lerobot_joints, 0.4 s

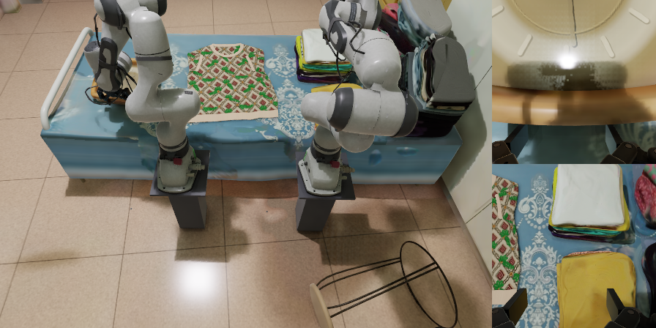R joints -3 -62 -6 -161 -2 125 -9, 347 -349 384, 45 0 -89, 3 -100 1, 88. L joints 9 18 32 -144 -39 160 75, 332 640 38, 11 0 -99, 0 -100 -1, 88. Camera -839 0 1162, 59 1 -81, 2 -100 0
{"right_j1.pos": -2.7, "right_j2.pos": -62.0, "right_j3.pos": -6.4, "right_j4.pos": -161.4, "right_j5.pos": -2.2, "right_j6.pos": 125.3, "right_j7.pos": -8.9, "right_grip.pos": 100, "left_j1.pos": 8.9, "left_j2.pos": 18.2, "left_j3.pos": 31.8, "left_j4.pos": -144.0, "left_j5.pos": -39.3, "left_j6.pos": 160.4, "left_j7.pos": 75.4, "left_grip.pos": 100}

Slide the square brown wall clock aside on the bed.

{"right_j1.pos": -2.7, "right_j2.pos": -62.0, "right_j3.pos": -6.4, "right_j4.pos": -161.4, "right_j5.pos": -2.2, "right_j6.pos": 125.3, "right_j7.pos": -8.9, "right_grip.pos": 100, "left_j1.pos": 9.0, "left_j2.pos": 18.8, "left_j3.pos": 31.5, "left_j4.pos": -142.9, "left_j5.pos": -38.9, "left_j6.pos": 159.7, "left_j7.pos": 74.3, "left_grip.pos": 100}
